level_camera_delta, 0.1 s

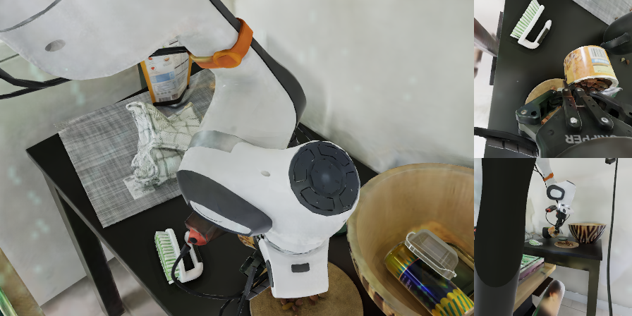R 44 645 422, -11 92 38, 62 -24 74, 6. Camera 745, 0 72 69, 100 0 0

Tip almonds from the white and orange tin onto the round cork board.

R482490513478499480494
